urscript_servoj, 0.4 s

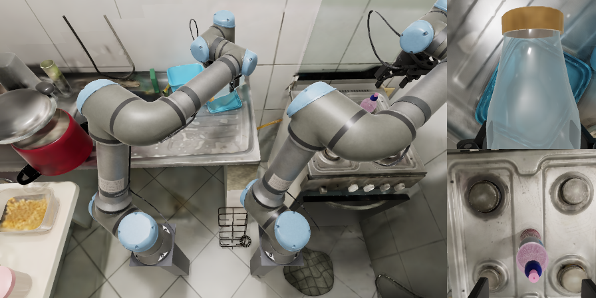R joints 38 -72 64 -84 -89 -232, 496 -656 309, 0 0 -100, 0 100 0, 88. L joints 54 -65 71 -97 -91 -169, 622 -38 194, -1 0 -100, 73 69 -1, 77. Camera -196 -25 981, 53 0 -85, 0 -100 0
servoj([0.6714, -1.2507, 1.1177, -1.4596, -1.5585, -4.0455]) # right
rq_move(0) # right
servoj([0.9508, -1.1285, 1.2397, -1.6951, -1.5949, -2.9530]) # left
rq_move(31) # left

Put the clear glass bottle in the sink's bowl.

servoj([0.9506, -1.1381, 1.1800, -1.6318, -1.5949, -2.9532]) # left
rq_move(149) # left
